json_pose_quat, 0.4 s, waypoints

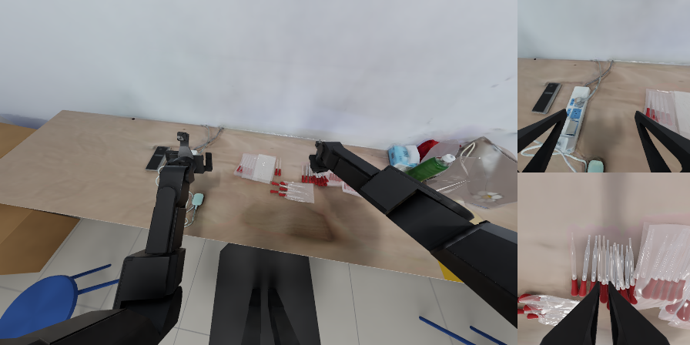R 574 -241 40, 2 -1 -100, -2 -100 1, 13. L 552 274 197, 84 9 -54, 3 -99 -13, 99. Base. Camera 219 25 643, 50 1 -87, 1 -100 -1
{"right": {"position": [0.574, -0.241, 0.040], "rotation": [0.005, 1.000, -0.012, 0.013], "gripper": 0.013}, "left": {"position": [0.552, 0.274, 0.197], "rotation": [0.064, -0.877, 0.018, -0.476], "gripper": 0.099}, "base": [0.000, 0.000, 0.000]}

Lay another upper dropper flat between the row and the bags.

{"right": {"position": [0.557, -0.239, 0.026], "rotation": [0.005, 1.000, -0.009, -0.004], "gripper": 0.012}, "left": {"rotation": [0.064, -0.877, 0.017, -0.477]}, "base": [0.000, 0.000, 0.001]}
